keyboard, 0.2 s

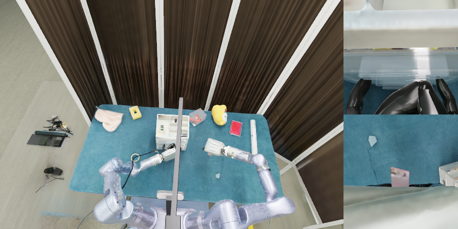R 261 1126 523, 4 99 13, -94 -1 33, 22, tips -5 98 109, -20 120 135, -23 80 86, -37 79 75, -49 78 59. L 25 1243 611, 2 70 72, 100 -1 -3, 90, tips 31 77 130, 42 152 135, 40 80 83, 47 80 63, 64 78 56. Camera 1352, 2 82 57, 100 -2 0

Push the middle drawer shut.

R> x16 L> r1 s9 z6
